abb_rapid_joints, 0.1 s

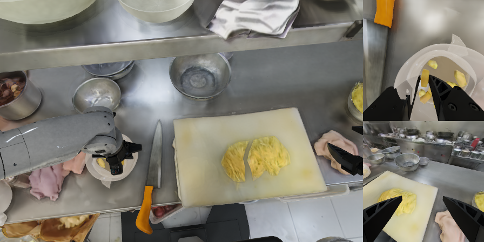R joints 11 56 -7 -129 55 31 49, 259 -411 227, 75 32 -58, 40 -92 1, 89. L joints 160 41 -132 -114 17 -21 -52, 338 202 19, 0 0 -100, -7 100 0, 27. Camera 110 29 773, 42 -5 -91, -12 -99 0
T_ROB_R: MoveAbsJ [11.4,56.0,-7.0,-128.5,54.5,30.7,48.7], vmax, fine, tool0;
T_ROB_R: g_MoveTo 89.2;
T_ROB_L: MoveAbsJ [160.3,40.9,-132.4,-113.7,17.2,-21.2,-51.9], vmax, fine, tool0;
T_ROB_L: g_MoveTo 26.9;

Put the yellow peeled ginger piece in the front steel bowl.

T_ROB_L: MoveAbsJ [160.8,41.2,-132.3,-113.3,17.4,-20.9,-51.5], vmax, fine, tool0;
T_ROB_L: g_MoveTo 26.5;
